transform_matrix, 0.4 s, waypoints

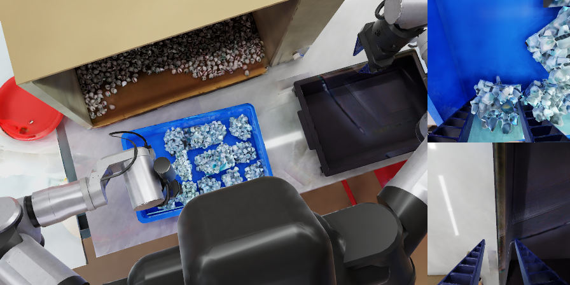R 394 -499 94, 0 1 -100, -100 1 0, 48. L 198 129 29, -9 -1 -100, -5 -100 1, 59. Camera 134 1 1095, 16 -5 -99, -29 -96 0
right matrix: -0.012 -1.000 0.003 0.394 -1.000 0.012 0.007 -0.499 -0.007 -0.002 -1.000 0.094; gripper: 0.048
left matrix: 0.995 -0.054 -0.088 0.198 -0.054 -0.998 -0.006 0.129 -0.088 0.011 -0.996 0.029; gripper: 0.059

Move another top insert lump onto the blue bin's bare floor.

right matrix: 0.003 -1.000 0.007 0.394 -1.000 -0.003 0.009 -0.499 -0.009 -0.007 -1.000 0.094; gripper: 0.049
left matrix: 0.995 -0.052 -0.089 0.197 -0.053 -0.999 -0.006 0.128 -0.089 0.011 -0.996 0.028; gripper: 0.071
